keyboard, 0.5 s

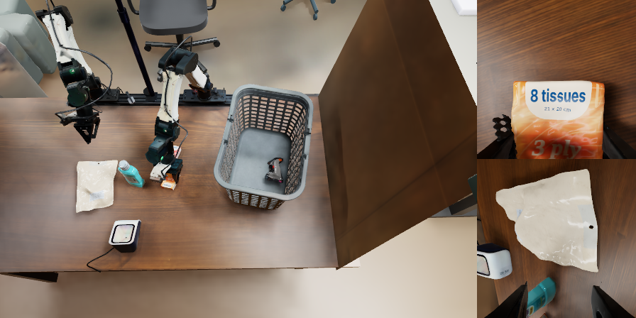R -575 1053 628, 1 75 -66, -2 66 75, 45. L -266 1173 499, -2 87 -49, -96 12 25, 54. Camera 1192, 1 89 45, 100 -1 0

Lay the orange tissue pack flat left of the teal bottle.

L> w1 z24
